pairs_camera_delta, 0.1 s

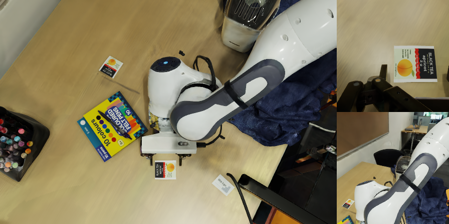R -7 153 948, 0 77 64, -100 0 0, 81. Camera 980, 0 -28 -96

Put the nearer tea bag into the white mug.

position x=-1 y=+4 z=+6 rotation rx=-0.8 ry=+0.2 rz=-0.6 grip=-1
